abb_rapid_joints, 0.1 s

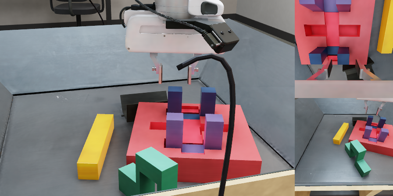R joints -7 33 3 -100 -2 133 -28, 668 -47 129, 0 0 -100, -95 32 0, 53. Camera 430 -727 390, 23 89 -39, 97 -25 0
MoveAbsJ [-6.5,32.9,2.8,-99.6,-2.3,132.8,-28.5], vmax, fine, tool0;
g_MoveTo 52.8;

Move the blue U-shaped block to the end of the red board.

MoveAbsJ [-6.6,33.3,2.8,-99.3,-2.3,132.8,-28.5], vmax, fine, tool0;
g_MoveTo 52.1;
